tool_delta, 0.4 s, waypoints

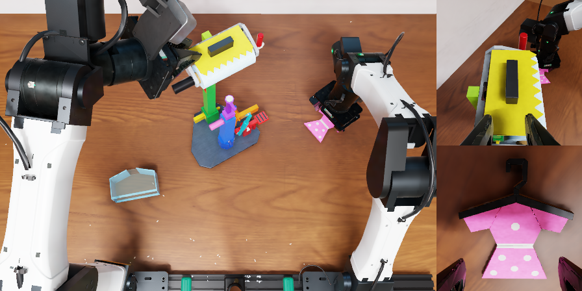R 281 867 383, -1 100 1, 59 1 -81, 65. L -45 485 325, 73 50 47, 52 4 -85, 23. Camera 909, 0 94 33, 100 0 0

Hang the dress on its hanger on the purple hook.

R497505518499499500501 L500500500500500500499
